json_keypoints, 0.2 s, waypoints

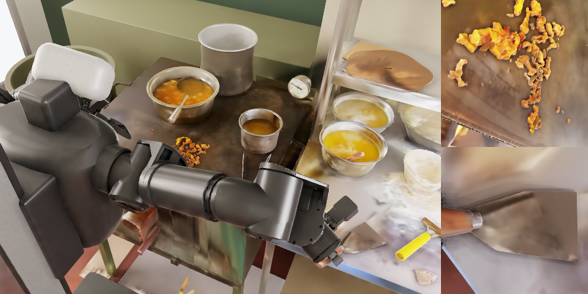R 287 -640 -7, 44 -29 -85, -55 -83 -1, 32. L 334 77 73, 33 -62 -71, -89 -46 0, 92. Camera -446 -608 1006, 67 30 -68, 43 -90 2
{"right": {"points": [233.9, -605.8, 95.2, 301.1, -618.3, -6.9, 272.2, -661.7, -7.3]}, "left": {"points": [294.5, 151.7, 158.1, 283.9, 50.8, 73.0, 383.5, 102.8, 73.1]}}

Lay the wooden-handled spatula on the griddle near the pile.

{"right": {"points": [223.6, -599.9, 106.2, 292.9, -634.2, 13.9, 281.8, -650.8, 13.9]}, "left": {"points": [295.3, 152.4, 158.1, 283.6, 51.0, 73.7, 383.4, 102.4, 72.7]}}
